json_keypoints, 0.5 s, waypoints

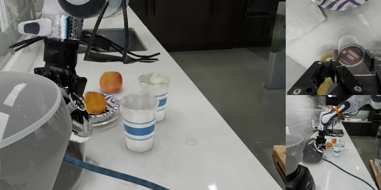R 675 -136 81, 11 19 -98, -87 49 -1, 48. Camera 450 498 413, 4 -91 -41, -100 -4 0
{"arm": {"points": [660.9, -158.9, 197.8, 704.4, -153.0, 81.0, 644.6, -119.8, 80.5]}}

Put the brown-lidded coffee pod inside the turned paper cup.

{"arm": {"points": [539.2, -162.1, 289.7, 570.5, -158.4, 173.1, 556.2, -134.2, 173.4]}}
